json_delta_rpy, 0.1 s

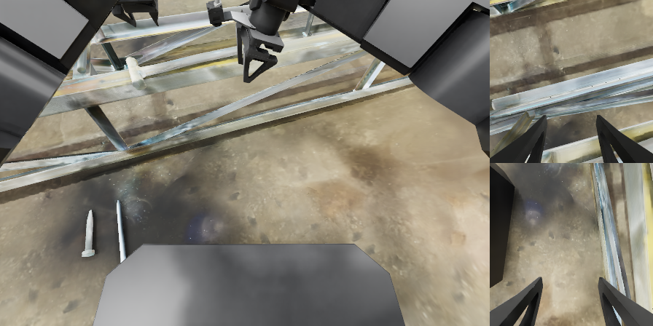R 630 12 457, -7 33 -94, 98 19 -1, 60. L 804 265 459, 37 4 -93, 10 -99 0, 53. Base. Camera 218 23 764, 50 -2 -87, -1 -100 2

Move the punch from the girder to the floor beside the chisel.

{"left": {"grip": 0.54}, "base": {"forward": 4.9, "left": 0.7, "turn_left": 0.5}}
